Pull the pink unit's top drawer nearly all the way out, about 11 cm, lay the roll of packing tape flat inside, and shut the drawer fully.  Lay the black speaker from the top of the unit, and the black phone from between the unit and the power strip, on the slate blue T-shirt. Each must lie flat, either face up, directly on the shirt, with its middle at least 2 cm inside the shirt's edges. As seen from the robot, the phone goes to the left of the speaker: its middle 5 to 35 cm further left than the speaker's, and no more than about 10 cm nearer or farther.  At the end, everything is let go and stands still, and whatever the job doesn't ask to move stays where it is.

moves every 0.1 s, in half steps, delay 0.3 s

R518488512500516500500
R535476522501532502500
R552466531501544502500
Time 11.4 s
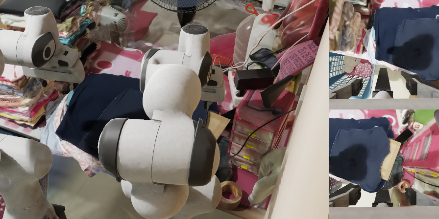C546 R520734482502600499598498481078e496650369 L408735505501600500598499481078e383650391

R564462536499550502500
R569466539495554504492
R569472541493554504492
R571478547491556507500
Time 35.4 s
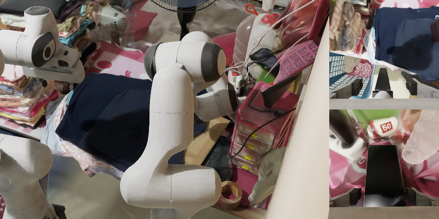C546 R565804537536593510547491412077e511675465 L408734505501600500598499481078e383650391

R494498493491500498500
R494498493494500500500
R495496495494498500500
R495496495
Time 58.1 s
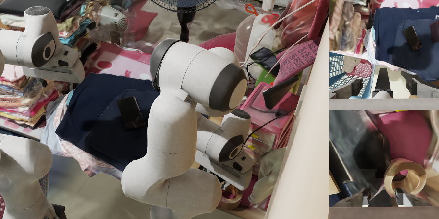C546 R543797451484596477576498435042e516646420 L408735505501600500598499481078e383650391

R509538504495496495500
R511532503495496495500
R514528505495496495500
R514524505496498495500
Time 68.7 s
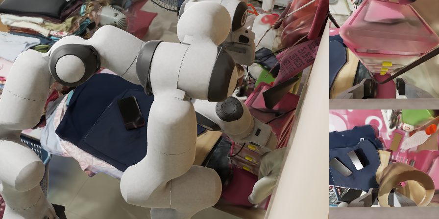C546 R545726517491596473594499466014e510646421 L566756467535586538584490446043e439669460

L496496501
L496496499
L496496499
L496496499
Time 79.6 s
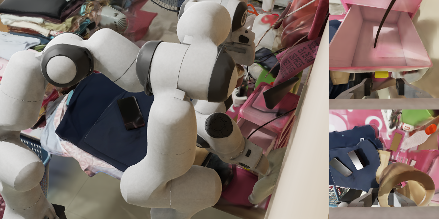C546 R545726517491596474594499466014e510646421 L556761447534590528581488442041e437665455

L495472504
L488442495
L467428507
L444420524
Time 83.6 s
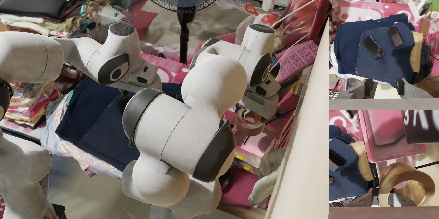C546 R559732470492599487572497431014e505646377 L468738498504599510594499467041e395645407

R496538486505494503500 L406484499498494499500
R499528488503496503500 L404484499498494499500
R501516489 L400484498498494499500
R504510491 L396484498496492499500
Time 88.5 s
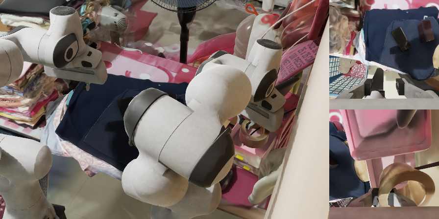C546 R560740466490599489574500433014e505647375 L427732502501600500598499479041e388650392

R511550503
R514552505
R516552504
R516544506
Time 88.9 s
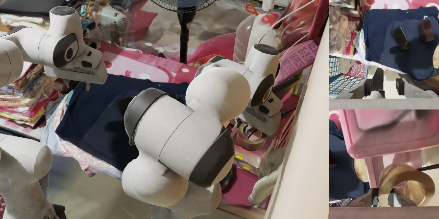C546 R558743466490599491574501433014e505647376 L427732502501600500598499479041e388650392

R518542505
R518538505
R518538505
R516538504
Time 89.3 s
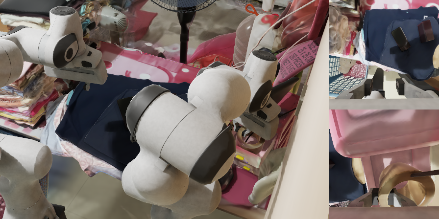C546 R558748466490599491574501432014e506646378 L427732502501600500598499479041e388650392

R516540504
R516540504
R516536504
R516530504
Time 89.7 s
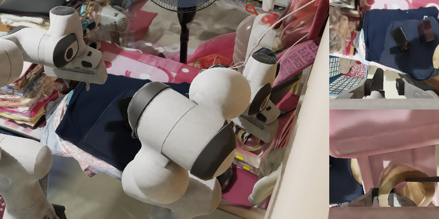C546 R558751466490599491573501432014e507646379 L427732502501600500598499479041e388650392

R516524504
R516520506
R516520506
R514518505
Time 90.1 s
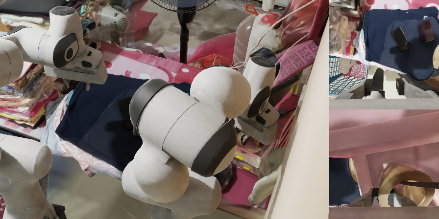C546 R558753466490599490573501432014e507645381 L427732502501600500598499479041e388650392

R511514503
R507510502
R505506503
R502504501
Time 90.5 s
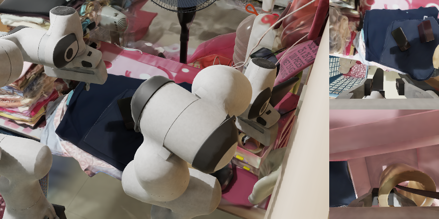C546 R560754466491599490573500432014e508645383 L427732502501600500598499479041e388650392

hold
hold
hold
hold
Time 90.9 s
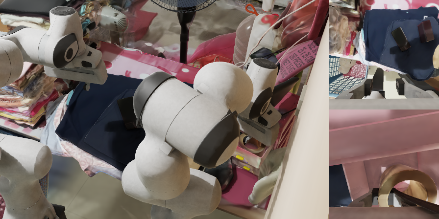C546 R561755466490599489574500432014e509645385 L427733502501600500598499479041e388650392

R498500499500500500514
R498500499500500500510
R498500499500500500507
R498496501
R497494503
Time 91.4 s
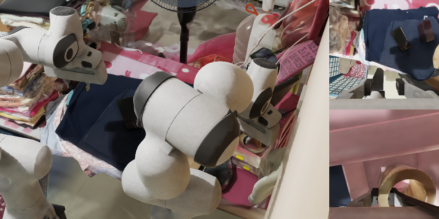C546 R561756466490599489574500432026e509645385 L427733502501600500598499479041e388650392

R497494503
R497494503
R496470499
R495446497
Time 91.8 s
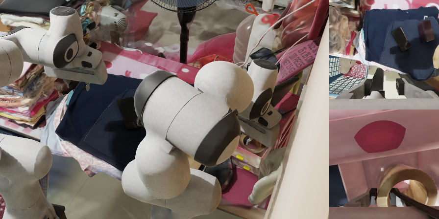C546 R561756466490599488574499432021e509645385 L427733502501600500598499479041e388650392

R495424495
R492406492
R474416466501502502500
R458430439497504505500
R460454436497506505500
R452472424495508505500
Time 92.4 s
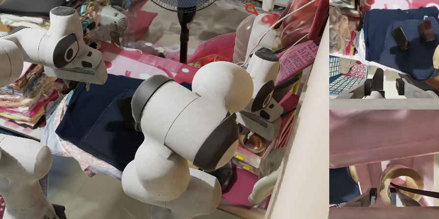C546 R560747467490599488575499434021e507645381 L427733502501600500598499479041e388650392

R445486413491510505500
R443494414491510505500
R450514423492510502500
R459532434496508501500
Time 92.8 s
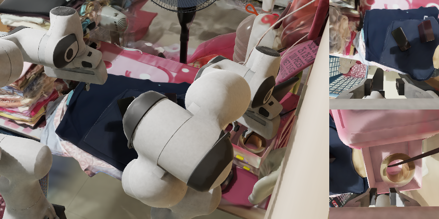C546 R555742459484598484574501433021e504648372 L427733502501600500598499479041e388650392

R472550450498508499494
R484560463497506497494
R499560482502504491493
R511556495503502489500
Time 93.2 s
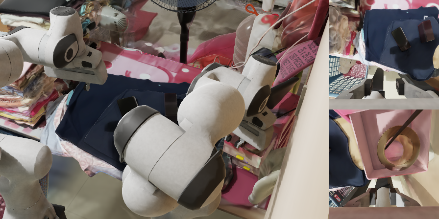C546 R549746451480596481573502432019e501650366 L427733502501600500598499479041e388650392

R525538510505502486500
R534524520504500484500
R541512528505498482500
R543508534507494481500
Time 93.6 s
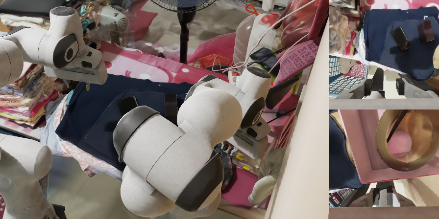C546 R548754452482597486573504432010e501650367 L427733502501600500598499479041e388650392

R547504543515490477500
R549502551518488474500
R553500556523486471500
R551502557523484471500
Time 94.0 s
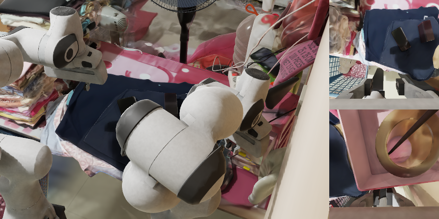C546 R552754457489599493574504433010e502649370 L427733502501600500598499479041e388650392

R535504538515488479500
R529508531514490482500
R529508529514490482500
R529506529514490482500
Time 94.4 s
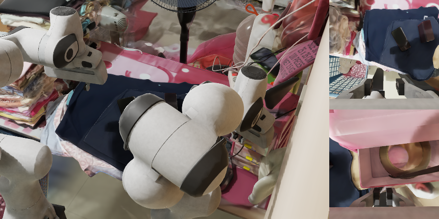C546 R558753466502600507578503437010e503648373 L427733502501600500598499479041e388650392

R522508521510492485500
R519508518505492488500
R516508514502492491500e520496513
R516508514500490494500e523496515
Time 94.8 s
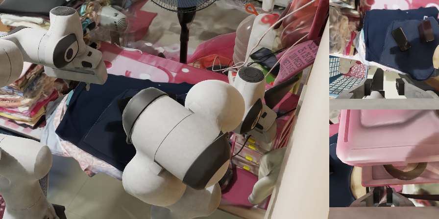C546 R562753471508599515580502440010e504647375 L427732502501600500598499479041e388650392

R516506514500492494500
R519502518500492494500
R522502519500492492500
R521502517500492494500
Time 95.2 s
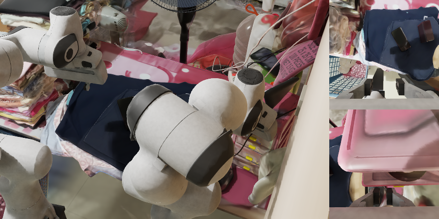C546 R562754473510598518582503443010e506646377 L427733502501600500598499479041e388650392

R518504512498494494500
R515504508496496495500
R512502505496498495500
R511502503
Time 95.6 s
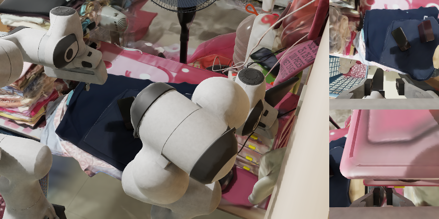C546 R564754475510597520584502445010e507646378 L427733502501600500598499479041e388650392

R511502503
R511502501
R509502502
R504502501
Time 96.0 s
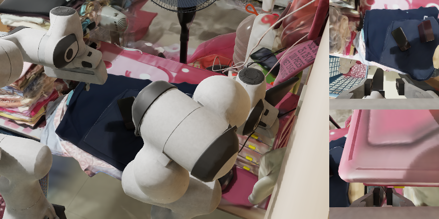C546 R564754476511597520584501446010e508646379 L427733502501600500598499479041e388650392

hold
hold
hold
R487494483493502506500
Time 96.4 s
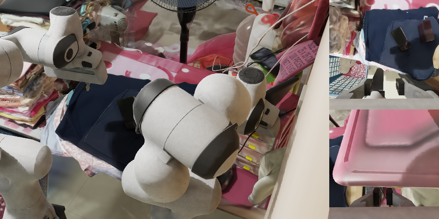C546 R565754476512597519585500447010e508646380 L427733502501600500598499479041e388650392

R474488466486502510500
R454476454479500514500
R437462451480500516500
R413440462481500515500
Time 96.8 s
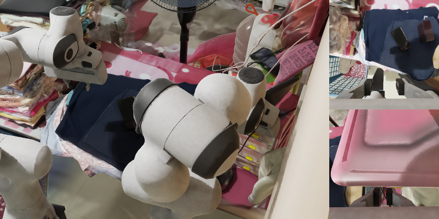C546 R565755474511598516584499446010e508646379 L427733502501600500598499479041e388650392

R396428470484500517500
R385420475486500518536
R382420478487500520536
R410440481494500516522
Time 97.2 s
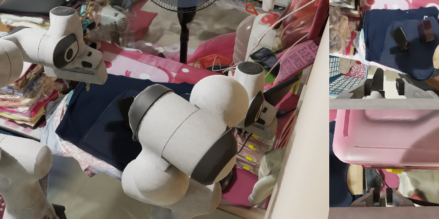C546 R558752469506600501584495446010e506647375 L427733502501600500598499479041e388650392

R438460484499500513500
R460478484503500510500
R471488483503500510500
R471490485503500510500
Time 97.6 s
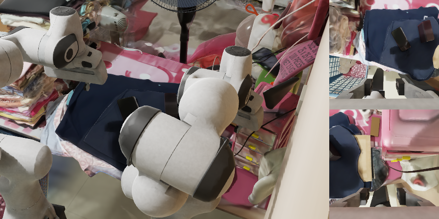C546 R547743469502600494584496447046e504650368 L427733502501600500598499479041e388650392

R471490485503500510500
R475488486504500507500
R482490488504498505500
R489494491
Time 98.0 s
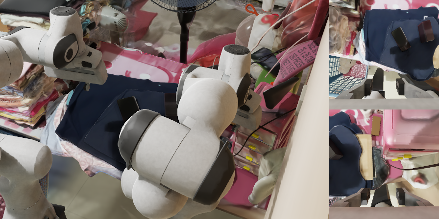C546 R546743468499600493584497446046e504651366 L427733502501600500598499479041e388650392

R496498493
R501502496
R503504497
R506504498
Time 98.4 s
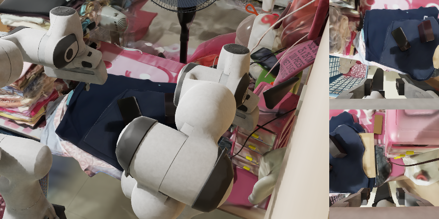C546 R543741467497600495584500446046e503652363 L427733502501600500598499479041e388650392

R506504500
R507502502
R505502503
R503502503
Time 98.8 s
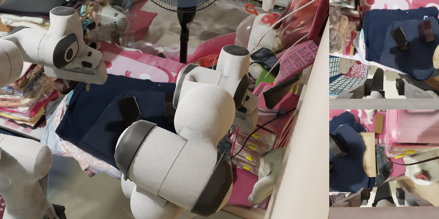C546 R543741466497600495585500447046e503652362 L427733502501600500598499479041e388650392

R501502504
R501502504
R501502504
R501502504
R501502504
R503502503
R503502503
R503502503
R503502503
R503502503
R503502503
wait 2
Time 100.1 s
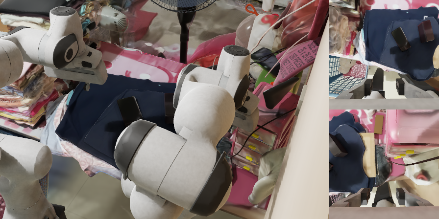C546 R543742466497600495584500446046e503652362 L427733502501600500598499479041e388650392

hold
R501496502
hold
hold
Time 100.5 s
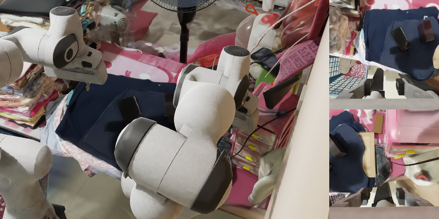C546 R543742467497600495584500446046e503652363 L427733502501600500598499479041e388650392

hold
hold
hold
hold
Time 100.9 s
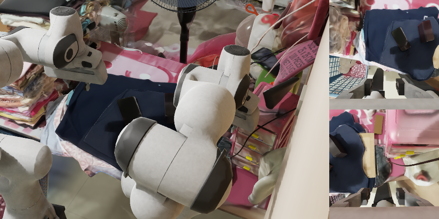C546 R544742467497600495584500446046e503652363 L427733502501600500598499479041e388650392

done
